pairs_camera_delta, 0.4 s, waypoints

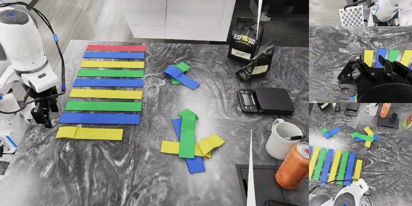R -334 49 841, 0 73 68, 2 -68 73, 66. Camera 711, 1 -72 -70

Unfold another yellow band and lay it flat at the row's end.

position x=+3 y=-8 z=+2 rotation rx=+1.1 ry=-0.6 rz=+0.7 grip=+1
